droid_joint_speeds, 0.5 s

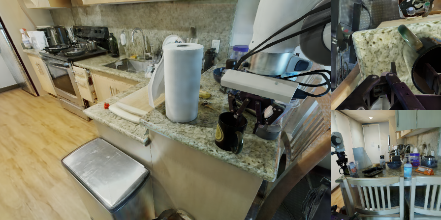R joints 2 -15 20 -138 6 124 98, 422 176 91, 0 -1 -100, 99 16 0, 45. Camera 263 586 383, 69 -50 -53, -60 -80 -2

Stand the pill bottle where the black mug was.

[0.00, -0.02, -0.01, 0.01, 0.00, -0.03, -0.01, 0.49]
